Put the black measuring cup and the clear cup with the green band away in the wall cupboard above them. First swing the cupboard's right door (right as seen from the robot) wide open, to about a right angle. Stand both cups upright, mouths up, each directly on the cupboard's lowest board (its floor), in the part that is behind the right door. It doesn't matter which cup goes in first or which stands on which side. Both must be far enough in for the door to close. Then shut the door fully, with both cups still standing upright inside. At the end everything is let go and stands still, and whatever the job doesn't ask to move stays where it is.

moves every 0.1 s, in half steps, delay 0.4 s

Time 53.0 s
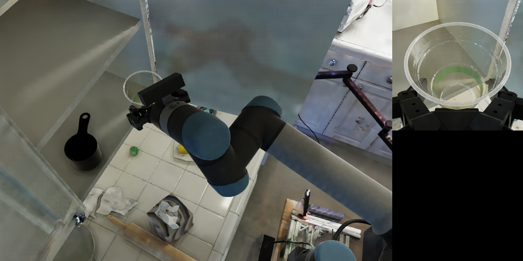C559 R471665375452556568581499558073

R474508514
R417530549
R359556582500502500490
R345564590
R375554571
R418538547
R455522526
R476510513
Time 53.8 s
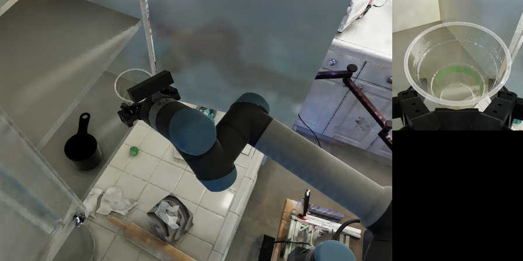C559 R466668379452556568581499558072

R490504505
R495500502
hold
hold
hold
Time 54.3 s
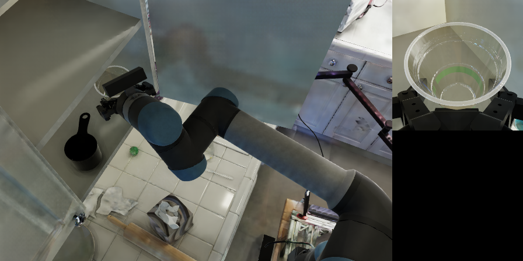C559 R450674387453556568582499557072

R503498499500500500514
R503498499500500500512
R503498499500500500512
R503498499500500500512
R508492488500500500512
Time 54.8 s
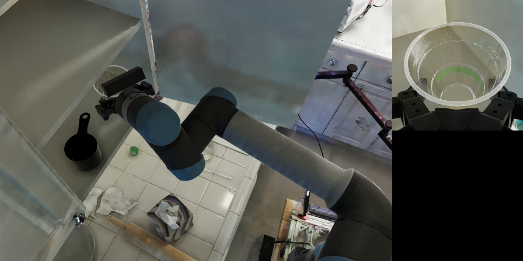C559 R450674388453556568582499557072

R516484480
R533466454
R547452434
R552446425
R553446423
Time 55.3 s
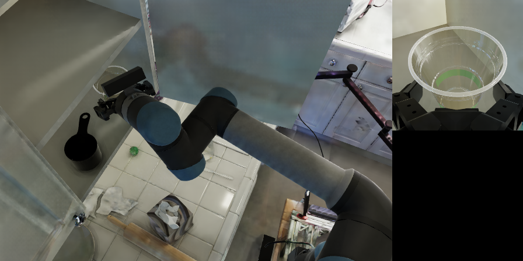C559 R450674387453556568582499557084

R539462444
R526476462
R516490480
R508498490
R504502495
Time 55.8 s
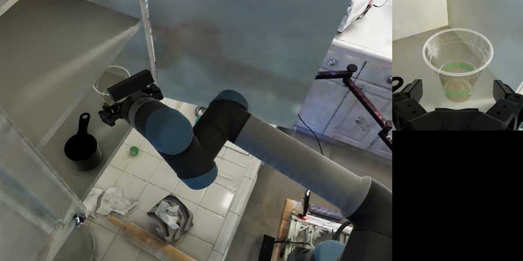C559 R456667379452556568582500557084

R503504497
R501504498
hold
hold
hold
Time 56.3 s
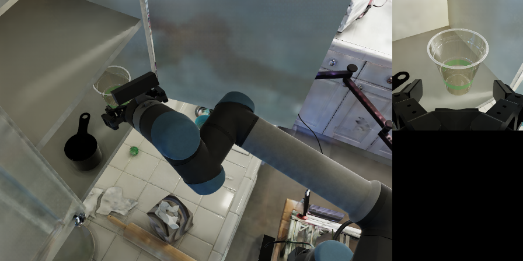C559 R459664375452556568582500557084

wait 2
R504504501
R516518503498498499500
R534538506498494499500
R556564505497490501500
R579590504497484501500
R598614498497480501500
R614634489499478502500
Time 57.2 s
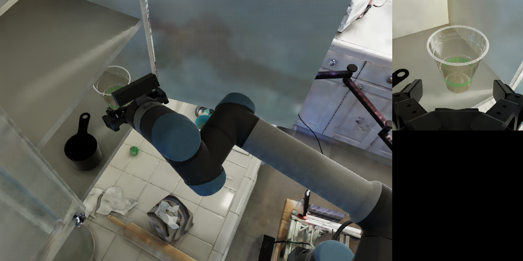C559 R459666375453556568582499558084

R624652478499476502500
R629662465501474503500
R629668452503474503500
R624668442505474504500
R614660436507476505500
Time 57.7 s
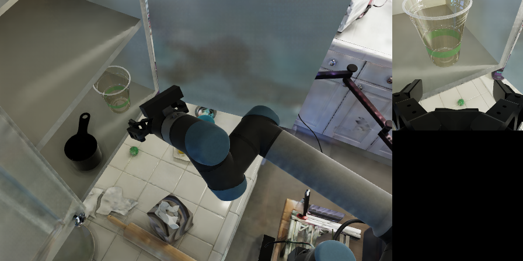C559 R469677375448557563577500563084

R597644436507480505500
R579620443507484505500
R558588457505488504500
R538556471504492501500
R521532484
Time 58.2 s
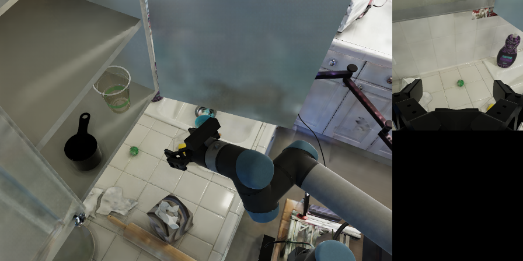C559 R490705367438556556567501574084

R511516493
R505506498
hold
hold
hold
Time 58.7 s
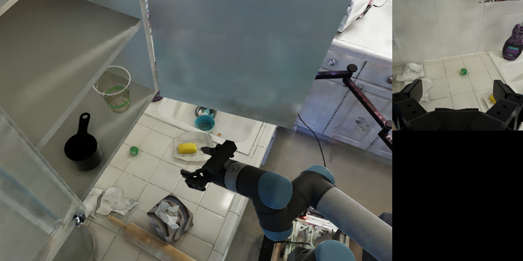C559 R498717361434554553563500578084

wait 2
R499508508
R498534523500494494500
R499570544498488487500
R504612567495480479500
R511650589492474476500
R524678602490468475500
R537694606488464479500
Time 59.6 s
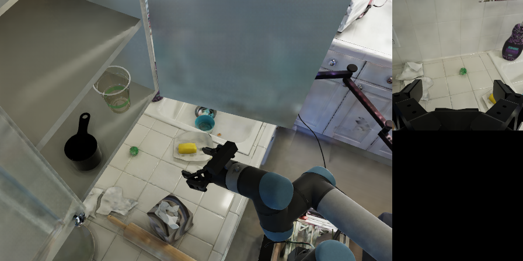C559 R499719362434554553562499579084

R550696605488462485500
R559686597489462494500
R566668585491464501500
R564642571494470506500
R557614554497476509500
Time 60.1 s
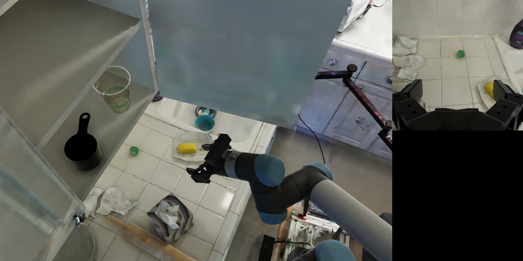C559 R500738373435563543552495585084

R544580539499484510500
R530552523499490508500
R517530512499494504500
R509516505
R503508503
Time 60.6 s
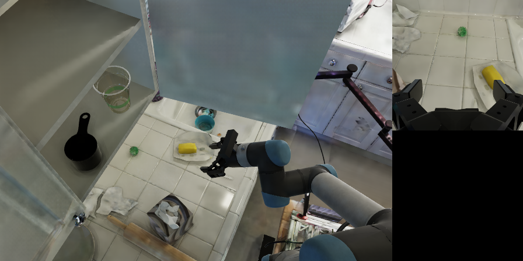C559 R510765387429565527534499594084

R502506501
hold
hold
hold
hold
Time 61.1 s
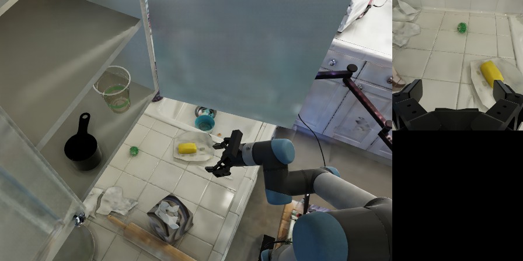C559 R513770390427563524531499595084

R497496509501488503460
R495492520501474504460
R494488530500462506460
R496484537499452508490
R497484533499458508460
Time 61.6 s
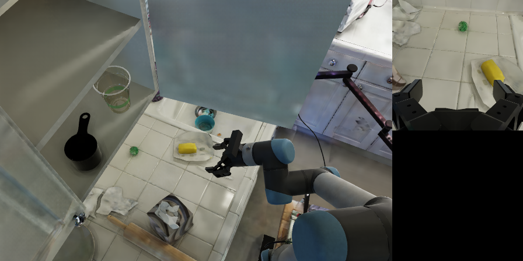C559 R513771390427564523530500595084

R496478535499452508460
R497474537499450510460
R497466539499444510460
R499458540499440510460
R501446540499436510469
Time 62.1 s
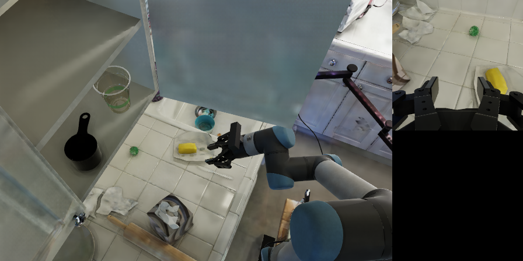C559 R512770393422562510514501599047

R501436539499436510484
R504420535498434512494
R508408532498434512500
R512382526498434512500
R516358521498434512500
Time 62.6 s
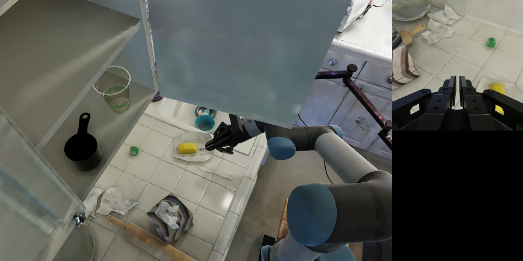C559 R512765399420558484483503598004

R520336509499440510500
R523318502497448508499
R518356498498462506499
R519352490499472504499
R521348484499476504499
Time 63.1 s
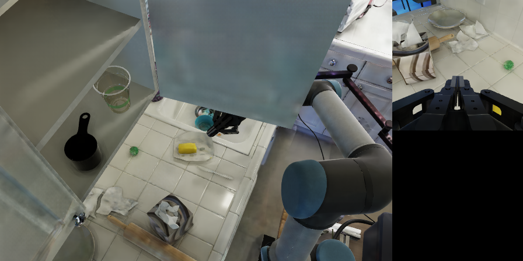C559 R513752404426554460454502589001

R523332478501482504499
R526320473501486503499
R521358478501490503499
R524356474
R525350471
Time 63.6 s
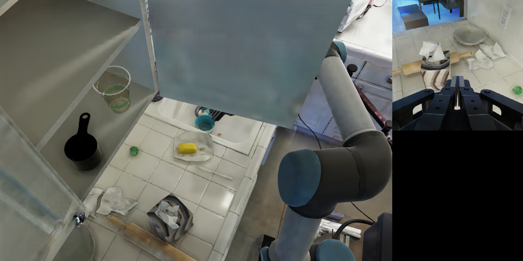C559 R517726405435551443435501576001

R523352470500500500499
R523356470
R517392476
R512428483
R508458490
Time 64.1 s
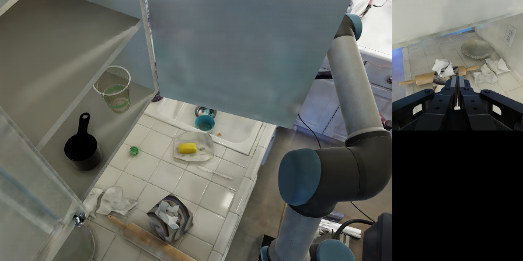C559 R520703401437549440431500572001

R505478493
R501488496
R501494498
hold
hold
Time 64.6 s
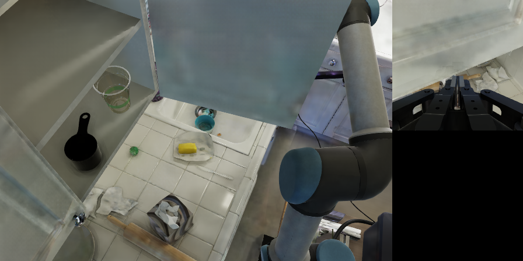C559 R522689399437549440431501573001

hold
hold
hold
hold
hold
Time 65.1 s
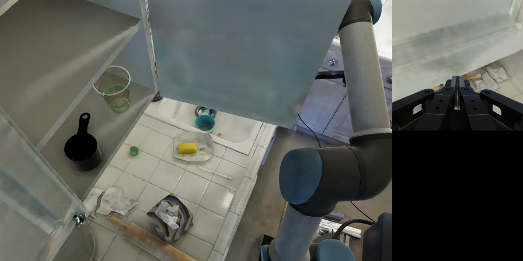C559 R523687398437550440431500573001

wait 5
R498500489500504500499
R493500476500506500499
R491500465500508500499
R489500458502510501499
R488500456502510501499
R486500455502512501499
R484500454500512500499
R484500454500514500499
R485500452500514500499
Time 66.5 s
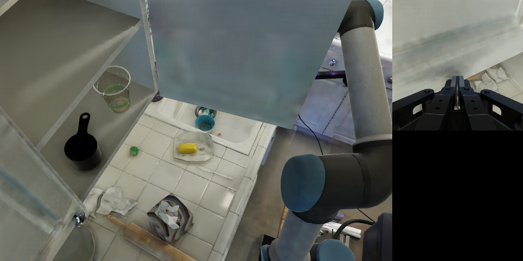C559 R522687395435550442433500575001

R483500452500516500499
R481500453500516500499
R480500455500516500499
R478500454500516500499
R475500455500516500499
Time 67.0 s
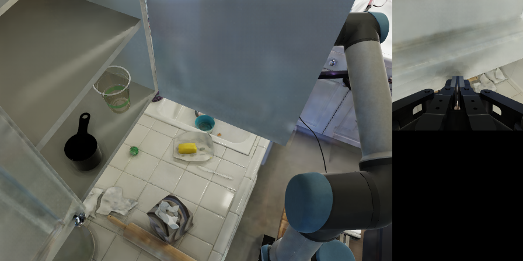C559 R520687388432550447439500579001

R475498455500516500499
R473498457500516500499
R473498457500516500499
R470500458500516500499
R470500460500516500499
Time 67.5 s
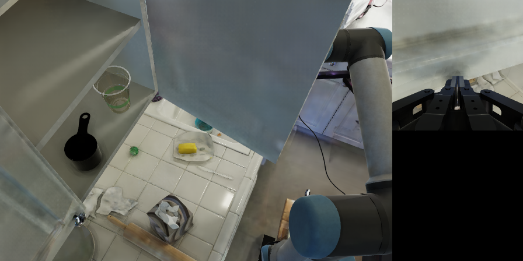C559 R517687381427550453446500584001

R470500460500514500499
R467500461500514500499
R466500463500514500499
R464500464502516501499
R464498464502516501499
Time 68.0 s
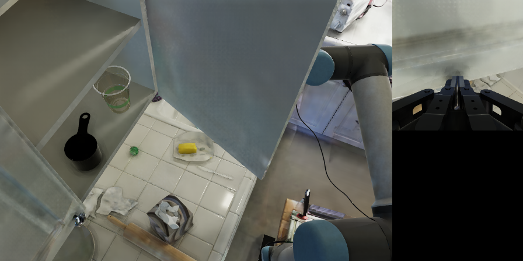C559 R513687375423550459453500588001

R464498464502516501499
R461498465500516500499
R461500467500516500499
R458500468500516500499
R457500470500514500499
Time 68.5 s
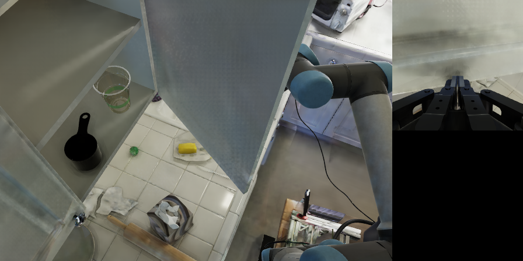C559 R508687370420550466461500592001

R457500470500514500499
R457498472499514502499
R456498474499516502499
R455498476499516502499
R455498476500516500499
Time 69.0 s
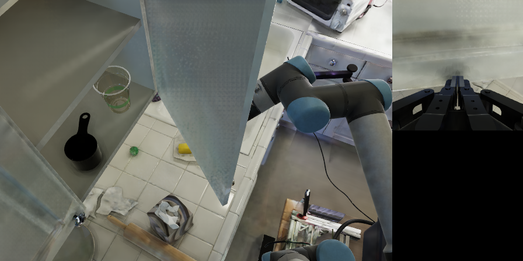C559 R502688365418550473469500595001

R453498477500516500499
R452498479500516500499
R452500481500516500499
R451500483500516500499
R453500483500516500499
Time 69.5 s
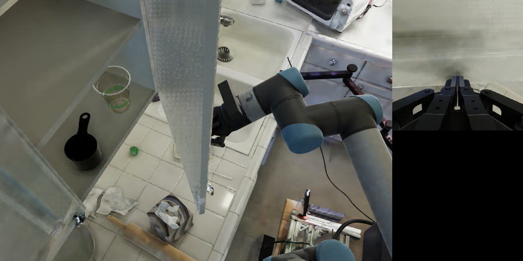C559 R495687361416550480477500597001

R453500483500516500499
R452500487500516500499
R451500489500516500499
R450500491500516500499
R450500493500516500499
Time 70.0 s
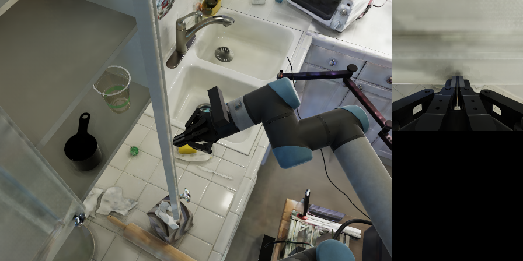C559 R488687359414550487485500599001

R450500493500516500499
R448500497500516500499
R449502499500516500499
R451502500500514500499
R455502501500514500499
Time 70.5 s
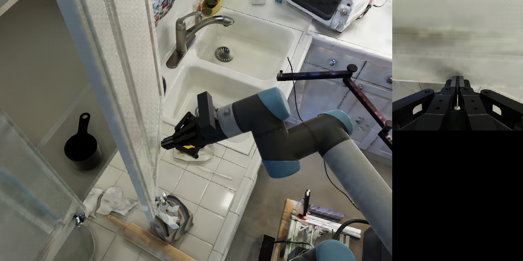C559 R482687357414550494493500600001

R459502502500512500499
R463500502500512500499
R470498502502510501499
R471498503502508501499
R473498503502508501499
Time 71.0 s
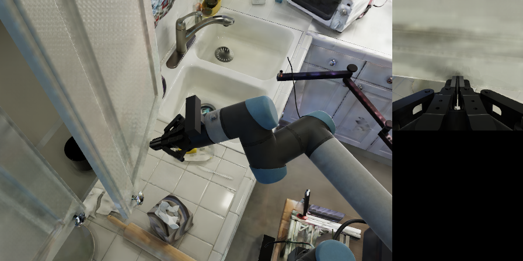C559 R475687357414550501501500600001

R475496504500506500499
R477496505500506500499
R477496505500506500499
R480496503
R482496504501506503499
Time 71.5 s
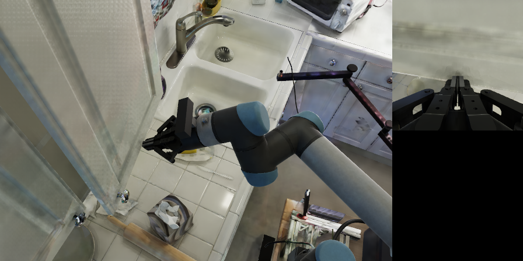C559 R470688357414550506507500600001

R483496505
R484498503
R486498504500504500499
R487498502
R489498502
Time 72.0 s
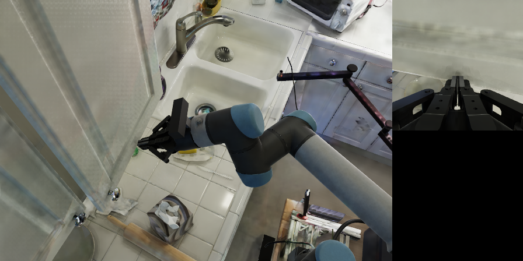C559 R467688358414550508510500600001

R489498502
R489496502500502500499
R489496502
R489496502502504501499
R489496502
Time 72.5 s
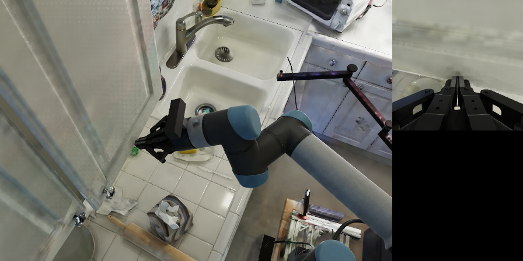C559 R465688358414550510512500599001

R489496502
R489496502
R489498502500502500499
R490498503
R493498502
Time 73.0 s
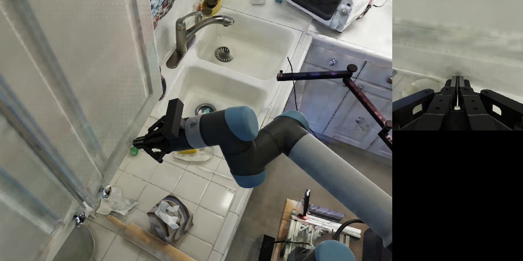C559 R464688358414550511513500599001

R495496502
R496496501
R497496501
hold
hold
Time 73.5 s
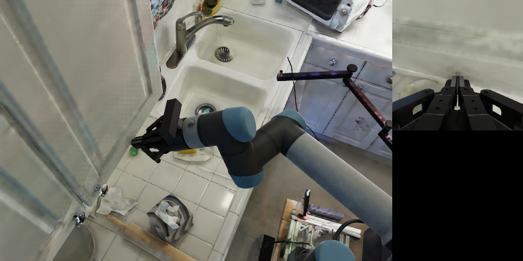C559 R463688359414550512514500599001

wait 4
R500502500
R498502499
R497502501
hold
hold
hold
R497500501
hold
hold
R497498501
R500500500
hold
R503500499
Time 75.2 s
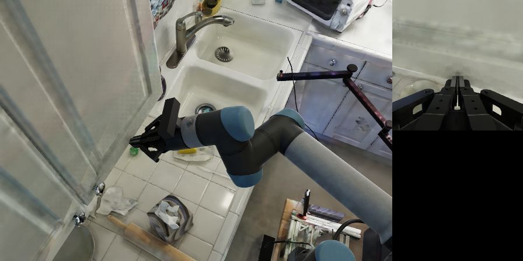C559 R462688359414550512514500599001

hold
R505500498
R507500498
R507500498
R507500498
R506502500
R504502499
R504502499
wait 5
R523482489
R548462479
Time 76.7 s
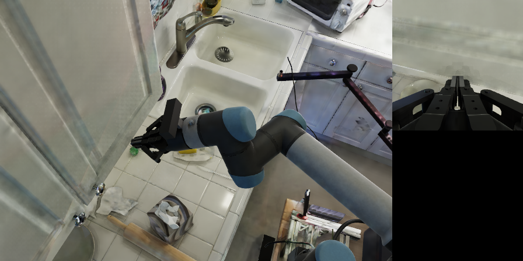C559 R463687358414550512514500599001

R584436462500500500540
R609416449500500500540
R612414446500500500540
R610418447500500500540
R579438462500500500540
R552458474500500500540
R528474487502500501540
R513484492502500501540
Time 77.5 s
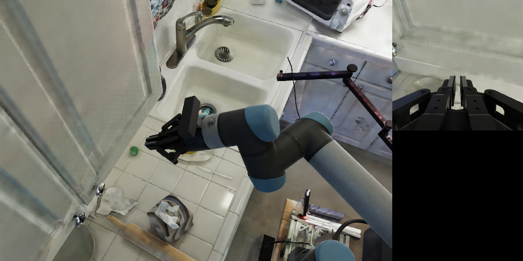C559 R475678353414550512514500599015

R505490498502500501540
R503494499500500500531
R500496500500500500516
R497498501500500500505
hold
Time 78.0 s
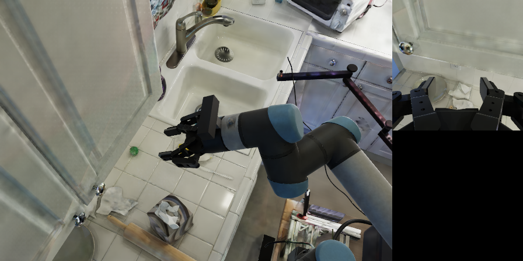C559 R483673349415550512514500599061

hold
R497504501
hold
hold
hold
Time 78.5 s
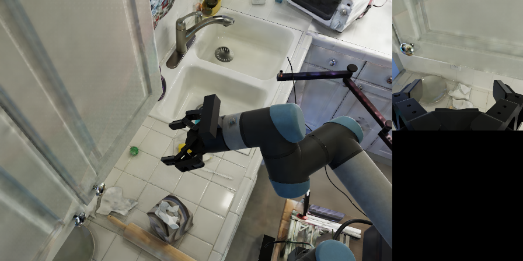C559 R483671349414550512514500599084

hold
hold
hold
hold
hold
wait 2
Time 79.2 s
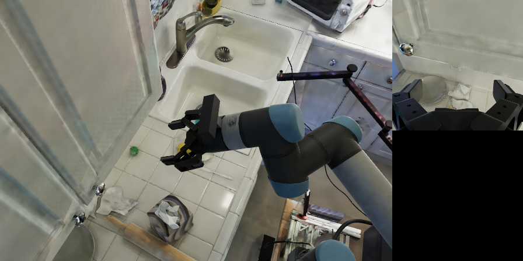C559 R483672349414550512514500599084

hold
hold
hold
hold
hold
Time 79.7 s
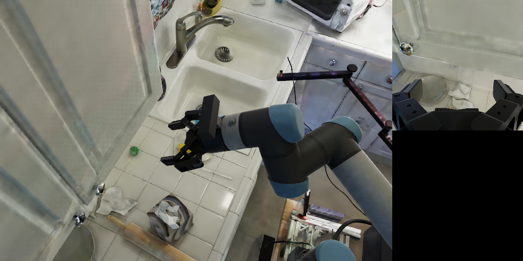C559 R483672349414550512514500599084

hold
hold
hold
hold
hold
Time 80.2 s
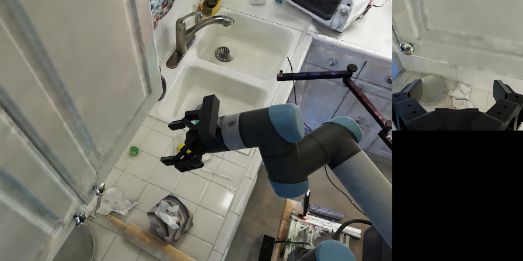C559 R483672349414550512514500599084

hold
hold
hold
hold
hold
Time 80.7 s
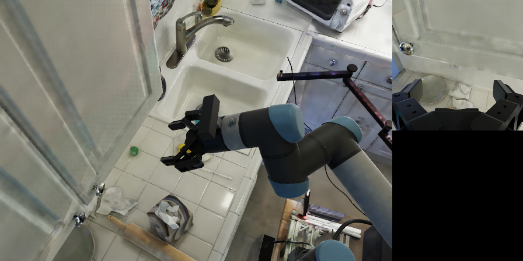C559 R483672349414550512514500599084

done
